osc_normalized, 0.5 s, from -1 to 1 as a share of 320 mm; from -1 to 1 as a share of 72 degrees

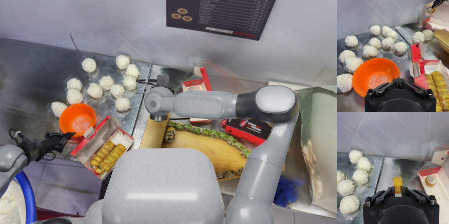R 593 -11 189, 61 2 -79, -3 -100 -5, 15. L 409 345 146, 61 -46 -64, -60 -80 0, 0. Camera -22 -46 1253, 43 1 -90, 0 -100 -1

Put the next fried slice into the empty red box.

[-0.050, -0.334, -0.110, -0.028, 0.065, -0.330, 0.70, 0.000, 0.000, 0.000, 0.000, 0.000, 0.000, 1.00]
